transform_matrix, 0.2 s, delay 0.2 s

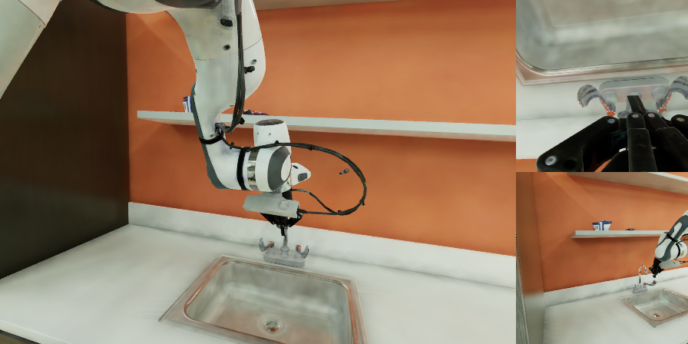R 646 -233 171, 41 -8 -91, 10 99 -5, 0. Camera -76 -352 454, 95 28 -15, 29 -96 5
matrix: -0.905 0.103 0.413 0.646 0.074 0.994 -0.085 -0.233 -0.419 -0.046 -0.907 0.171; gripper: 0.000

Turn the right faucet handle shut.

matrix: -0.899 0.067 0.432 0.669 0.037 0.996 -0.077 -0.270 -0.436 -0.053 -0.898 0.115
